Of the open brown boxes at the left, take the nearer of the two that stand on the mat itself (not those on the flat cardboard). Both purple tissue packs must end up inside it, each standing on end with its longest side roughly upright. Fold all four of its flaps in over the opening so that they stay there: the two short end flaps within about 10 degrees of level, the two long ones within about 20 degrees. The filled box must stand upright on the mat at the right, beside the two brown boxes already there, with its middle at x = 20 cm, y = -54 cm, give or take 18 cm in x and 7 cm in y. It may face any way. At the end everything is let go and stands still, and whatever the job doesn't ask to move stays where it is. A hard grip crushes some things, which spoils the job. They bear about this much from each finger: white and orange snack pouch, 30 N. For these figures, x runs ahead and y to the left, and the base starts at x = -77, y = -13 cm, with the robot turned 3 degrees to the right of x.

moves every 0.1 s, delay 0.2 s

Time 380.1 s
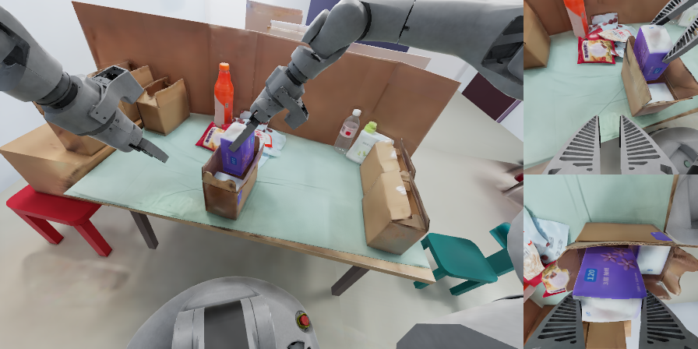C544 R492597384451586514473501404103e593518321 L442595357524583550590500456034e386484252 E485545

R499517498
R500517499
R501517499
R501516499
R500516499
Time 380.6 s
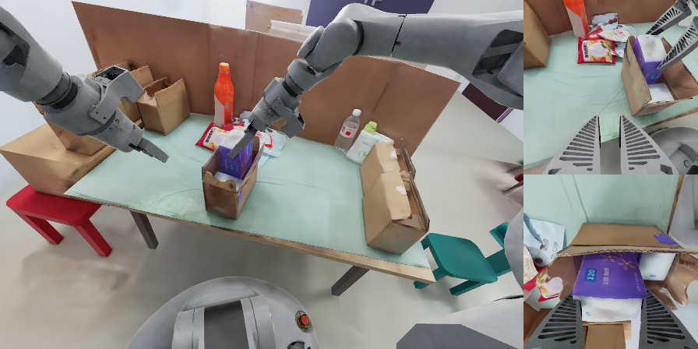C544 R491605383450586514473500404103e593522322 L442595357524583550590500456034e386484252 E485545

R500515500
R501516500
R500516500
R500517499
R500517499
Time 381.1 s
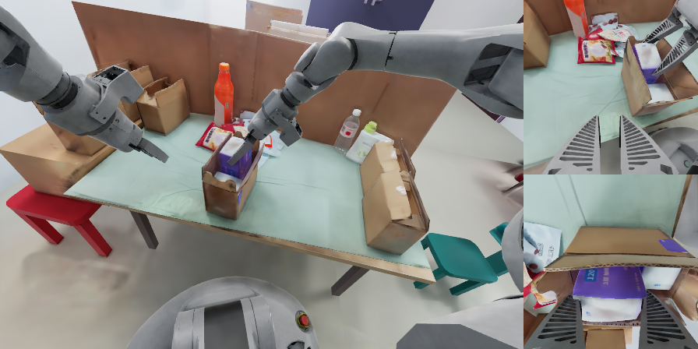C544 R491612383450586514473500404103e593525322 L442595357524583550590500456034e386484252 E485545

R501517499
R500516500
R500517500e497502501
R500516499e497501501
R498507500
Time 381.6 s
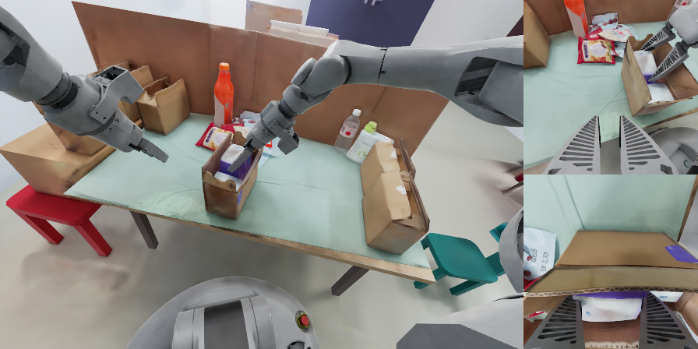C544 R492619383450586514473500404103e593528322 L442595357524583550590500456034e386484252 E485545

R498505500
R499508499
R499509499
R500506500499500500514
R501503500499500500509
